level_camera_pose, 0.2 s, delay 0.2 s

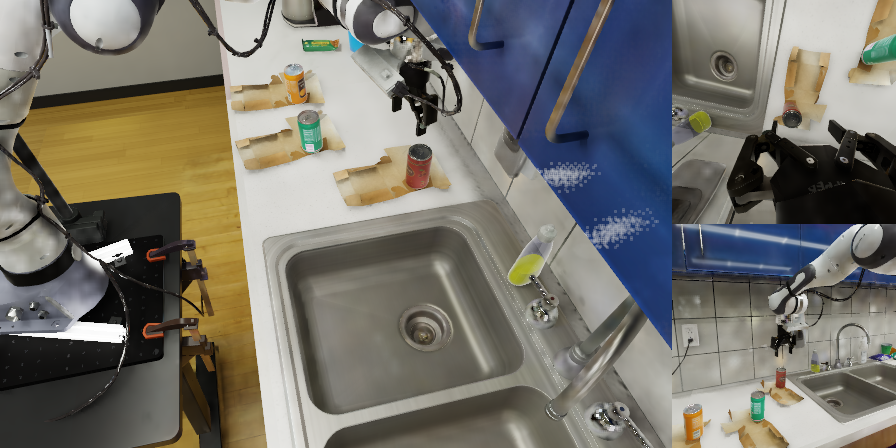R 154 591 774, 7 100 4, -47 0 88, 88. Camera 789, 0 77 64, 100 0 0
R538648444507600504453500588088

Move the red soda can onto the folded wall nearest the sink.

R539648444508600504454500589088
